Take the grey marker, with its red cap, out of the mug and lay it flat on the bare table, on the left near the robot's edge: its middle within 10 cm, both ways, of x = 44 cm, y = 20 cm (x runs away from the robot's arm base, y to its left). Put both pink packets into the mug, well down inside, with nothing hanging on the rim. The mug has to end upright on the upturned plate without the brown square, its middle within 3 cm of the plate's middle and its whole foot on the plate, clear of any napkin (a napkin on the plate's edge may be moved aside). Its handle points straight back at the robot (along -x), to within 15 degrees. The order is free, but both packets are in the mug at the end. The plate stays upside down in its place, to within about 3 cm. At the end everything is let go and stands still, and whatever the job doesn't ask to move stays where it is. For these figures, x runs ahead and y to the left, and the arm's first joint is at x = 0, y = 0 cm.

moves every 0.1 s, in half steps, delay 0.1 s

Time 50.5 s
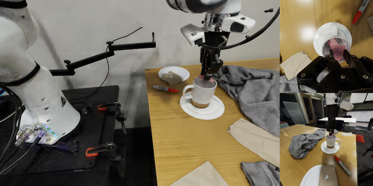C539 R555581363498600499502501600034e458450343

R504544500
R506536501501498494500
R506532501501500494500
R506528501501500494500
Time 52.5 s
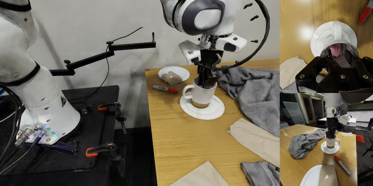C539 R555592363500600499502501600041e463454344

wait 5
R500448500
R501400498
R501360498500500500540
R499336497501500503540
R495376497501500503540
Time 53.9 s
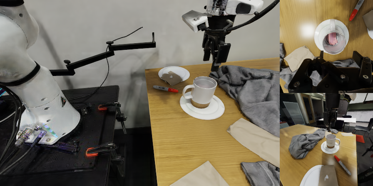C539 R557568363502600500502500600086e452446342

R492504498
R496502500
hold
hold
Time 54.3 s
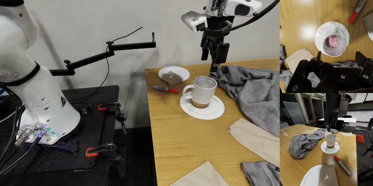C539 R555569363500600499502501600088e452446342

R506498501
R506498501
R506500501
R504500505
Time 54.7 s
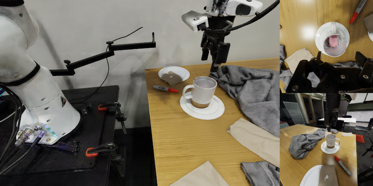C539 R556569362499600499501501600088e452446342

R501500505
R500500507
R500500504
hold
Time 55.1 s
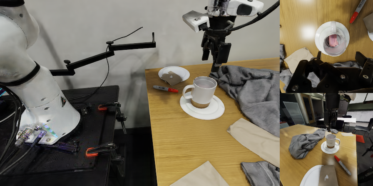C539 R556569363499600500501500600088e453447342

hold
hold
hold
hold
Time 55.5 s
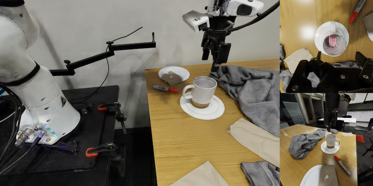C539 R556569363499600500501500600088e453447342

hold
hold
hold
hold
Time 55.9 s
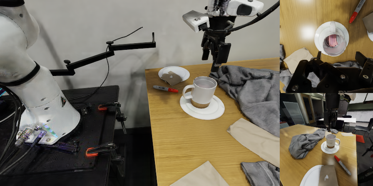C539 R556569363499600500501500600088e453447342

hold
hold
hold
hold
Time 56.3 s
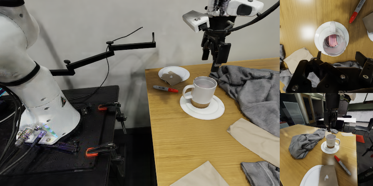C539 R556569363499600500501500600088e453447342

hold
hold
hold
hold
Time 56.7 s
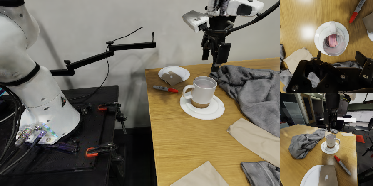C539 R556569363499600500501500600088e453447342

done
